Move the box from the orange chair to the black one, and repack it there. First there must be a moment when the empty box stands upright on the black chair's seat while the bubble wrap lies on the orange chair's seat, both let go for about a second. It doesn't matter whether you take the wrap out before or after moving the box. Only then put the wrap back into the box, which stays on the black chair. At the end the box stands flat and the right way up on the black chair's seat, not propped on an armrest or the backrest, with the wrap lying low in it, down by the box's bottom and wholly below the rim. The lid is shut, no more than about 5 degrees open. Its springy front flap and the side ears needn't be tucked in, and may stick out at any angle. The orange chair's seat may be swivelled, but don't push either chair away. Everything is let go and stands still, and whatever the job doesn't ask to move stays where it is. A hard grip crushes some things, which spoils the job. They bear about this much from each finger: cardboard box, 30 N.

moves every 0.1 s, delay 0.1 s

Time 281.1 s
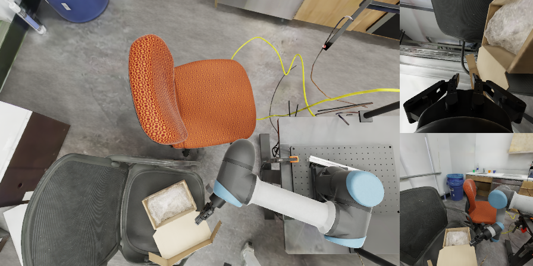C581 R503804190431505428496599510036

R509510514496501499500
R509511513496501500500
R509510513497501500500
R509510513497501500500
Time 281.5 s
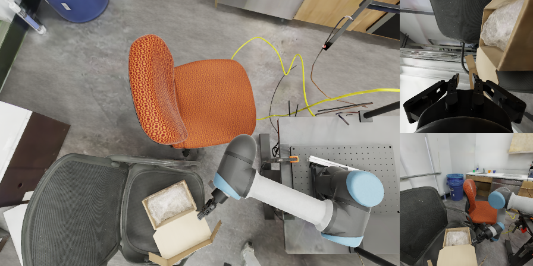C581 R506807194431502428496600506036

R509510514497501499500
R508513511497500499500
R509515508497500499500
R509516505497501500500
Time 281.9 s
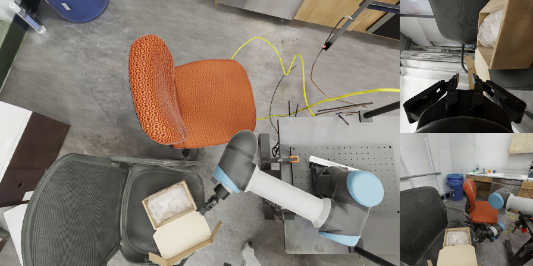C581 R508810199430499428497600502036

R509516505497501500500
R509516505497501500500
R507513504
R505513499
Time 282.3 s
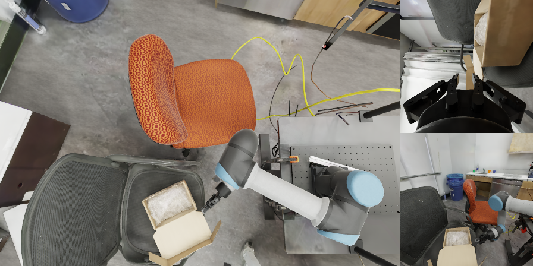C581 R511815200430497429496600499036

R503513494
R504515491
R504515490
R504515489
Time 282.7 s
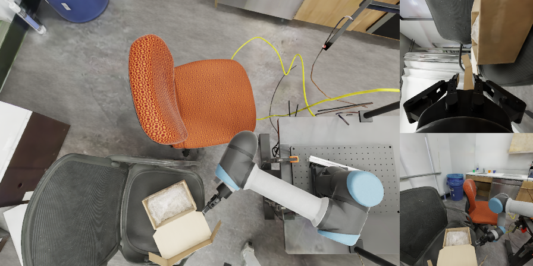C581 R512819198430496429496600499036

R502514488
R500513487
R499512487
R499512487
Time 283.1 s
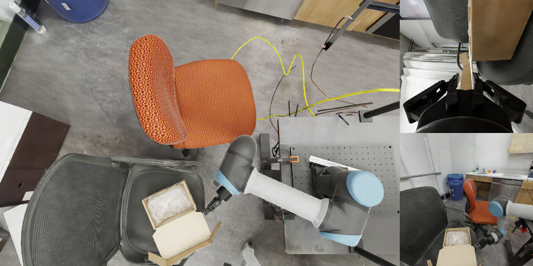C581 R512823194430496429496600499036

R500510490
R498507491
R496503492
R494502491500501499500
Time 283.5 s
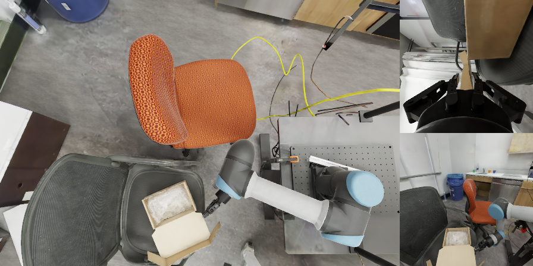C581 R511825191430496429496600499036

R494502493
R494501494
R495500495
R496500495
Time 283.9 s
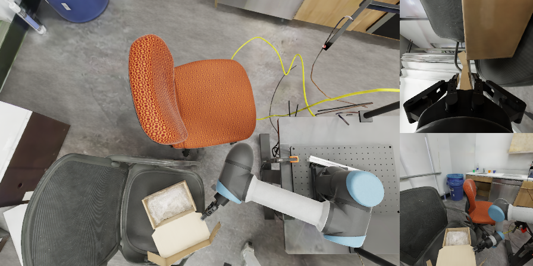C581 R508826189429497430497600498036

R497500497
R496499497
R496499497
R496499497
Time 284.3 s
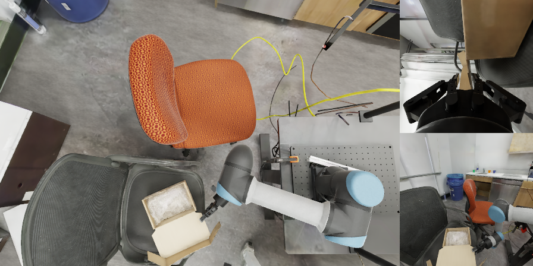C581 R507826187429497430498600498036

R496499497
R496499497
R496499497
R497499498
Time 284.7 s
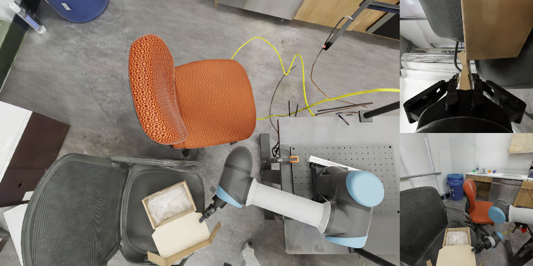C581 R506826186429497430498600498036

R497499499
R497499499
R497499498
R497499498500501501500
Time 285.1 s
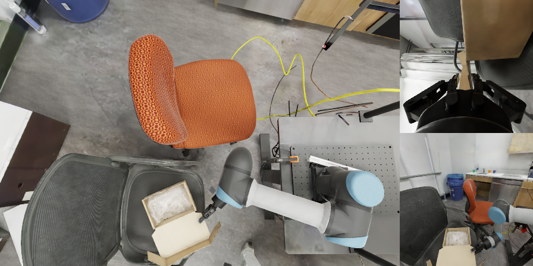C581 R506826186429497430498600498036

R497499498
R497499498
R498500498
R498500498
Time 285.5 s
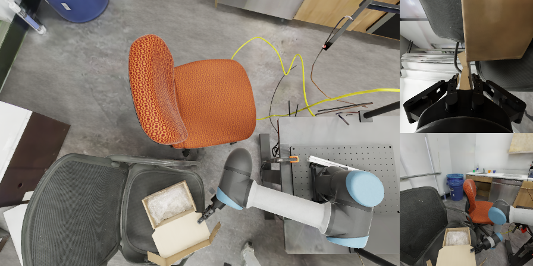C581 R505826185428497430497600498036

R498500498
R498499498
hold
hold
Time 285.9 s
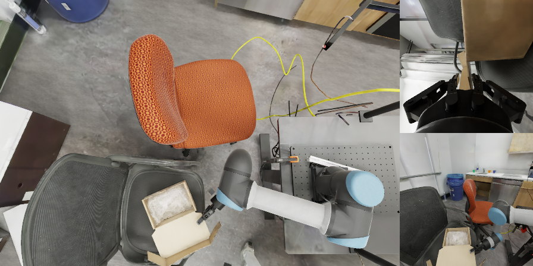C581 R504826184428497430497600498036

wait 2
R500501500501500501493
R499502500503501501493
R499503500504501502493
R500504500504501502500
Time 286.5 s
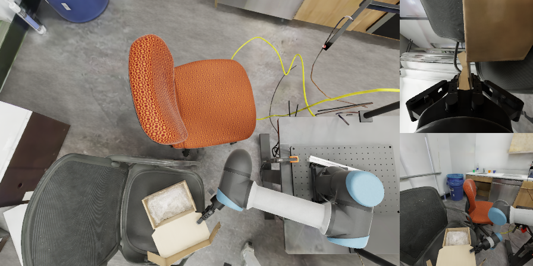C581 R504826184428497431496600500029

R500503500503500502500
R501504500503500501493
R501504500504501501493
R501504500504501501494
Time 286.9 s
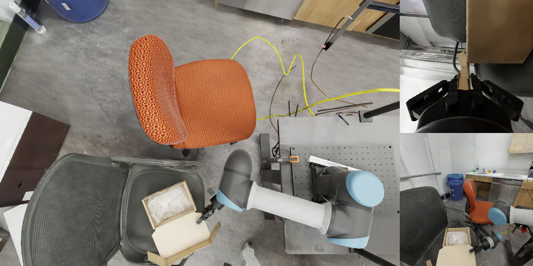C581 R503827184428498431493600505025

R501504500504501501500
R501503500
R501502500501500500490
R501501500500500500490
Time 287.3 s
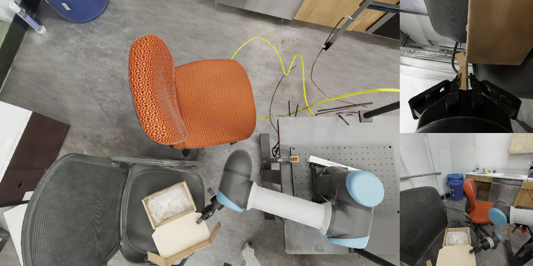C581 R503828184427500432492599509022

R501501500500500500490
hold
hold
hold
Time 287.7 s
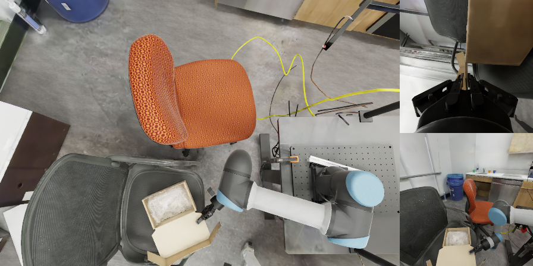C581 R503828184427500432492599509012

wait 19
R500498500498500499500
R500497499496500498500
R500495499492500496500
R500494500491500496500
R501493499489499495500
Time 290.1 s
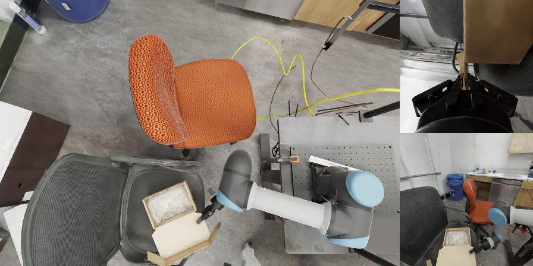C581 R503827184427498432495600503012

R501493499488499495500
R500492500487499494500
R500492500486500494500
R500492500486499493500
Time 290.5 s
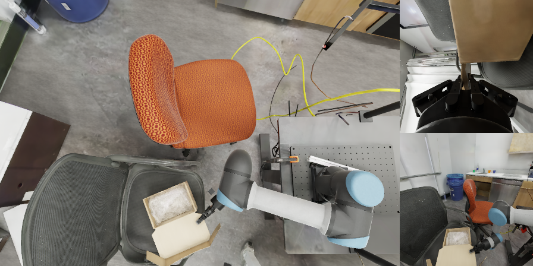C581 R504824184427493432502599488012

R499491501486499494500
R499491501486499494500
R498491502486500494500
R498491502486500493500
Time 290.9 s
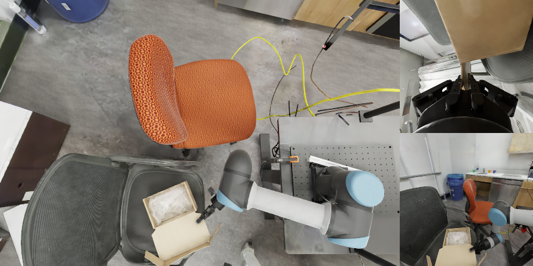C581 R504821185427487433510595471012

R499492502486499493500
R499492502486499494500
R498491502487499495500
R498492502488500495500
